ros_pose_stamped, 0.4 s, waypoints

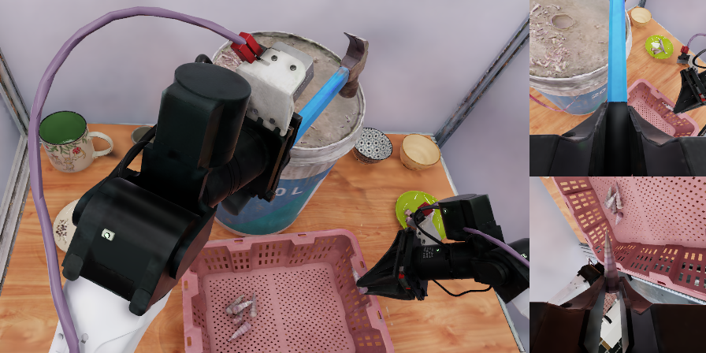R 230 -120 217, 26 63 -74, -41 -62 -67, 14. L 309 80 481, 68 -66 -32, -67 -74 9, 21. Camera 6 193 867, 56 -19 -81, -10 -98 16
right_pose: {position: {x: 0.2295, y: -0.1199, z: 0.2168}, orientation: {x: -0.899, y: 0.246, z: -0.044, w: 0.361}}
right_gripper: {position: 0.0141}
left_pose: {position: {x: 0.3094, y: 0.0803, z: 0.4811}, orientation: {x: 0.767, y: -0.267, z: 0.529, w: 0.246}}
left_gripper: {position: 0.0207}

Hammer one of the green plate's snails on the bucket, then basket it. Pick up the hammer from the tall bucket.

right_pose: {position: {x: 0.2545, y: -0.0695, z: 0.1135}, orientation: {x: -0.970, y: 0.064, z: -0.069, w: 0.226}}
right_gripper: {position: 0.0000}
left_pose: {position: {x: 0.3112, y: 0.0795, z: 0.4803}, orientation: {x: 0.767, y: -0.269, z: 0.528, w: 0.246}}
left_gripper: {position: 0.0000}
